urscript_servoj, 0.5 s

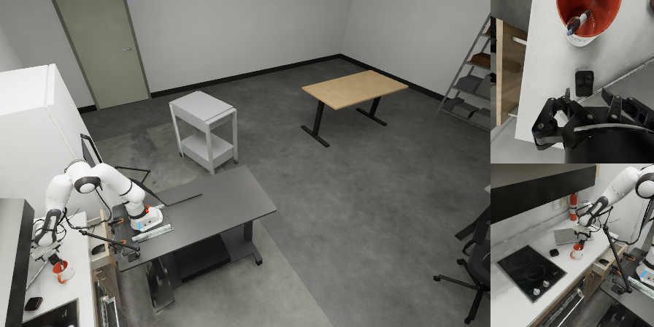R joints 33 21 -24 -127 13 146 68, 549 80 69, 1 -2 -100, 92 39 0, 74. Camera -183 1389 1584, -33 -68 -65, -90 44 0
servoj([0.5756, 0.3737, -0.4157, -2.2119, 0.2206, 2.5477, 1.1803])
rq_move(23)

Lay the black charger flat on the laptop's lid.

servoj([0.5837, 0.3748, -0.4174, -2.2001, 0.2448, 2.5267, 1.1793])
rq_move(25)
